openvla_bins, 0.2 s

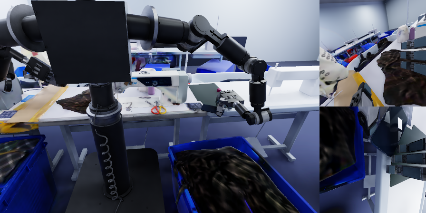R 419 35 1195, 0 85 53, -55 44 -71, 53, tips -106 -51 140, -136 -142 124, -100 -149 125, -63 -152 125. L -755 -203 1216, -9 -14 99, 99 -8 8, 114, tips -112 41 144, -161 174 130, -135 196 130, -109 215 121. Camera 621, 0 -87 -49

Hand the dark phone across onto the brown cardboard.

128 121 122 128 128 128 115 128 128 128 128 128 128 128 128 128 128 128 128 128 128 128 128 128 128 255 128 128 128 128 128 128 128 128 128 128 128 128
